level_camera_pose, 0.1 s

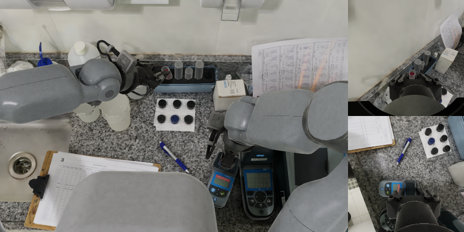R 141 1118 357, -5 100 2, 33 -1 94, 39. L -25 1067 611, 52 68 52, 71 0 -71, 24. Camera 1183, 0 92 40, 100 0 0
R535780339495600502533499594039 L494767403552568552571500429024

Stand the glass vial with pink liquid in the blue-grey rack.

R536782339495600502534500594029 L495768404547575547571500429013
